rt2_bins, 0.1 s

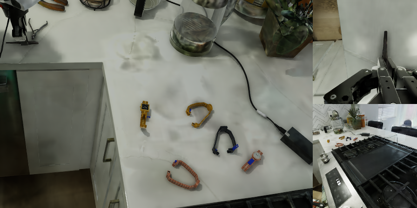R 553 512 29, 8 -9 -99, 64 76 -2, 9. Camera 75 -217 869, 56 28 -78, 64 -74 20

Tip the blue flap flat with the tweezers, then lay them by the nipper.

0 128 128 126 128 128 128 255
